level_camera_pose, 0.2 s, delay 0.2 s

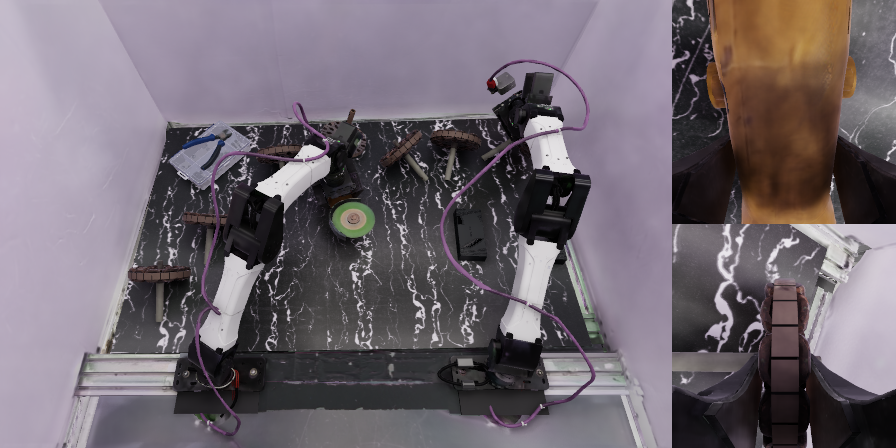R 464 841 793, 11 69 72, 82 -47 32, 29. L -18 917 617, 1 95 31, 94 -11 31, 65. Camera 951, -3 86 51, 100 3 0
R616710448511569572582453532029 L496729404501595531594489531065

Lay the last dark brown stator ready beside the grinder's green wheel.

R616693446505564577578450537000 L496730405501595532594488531024
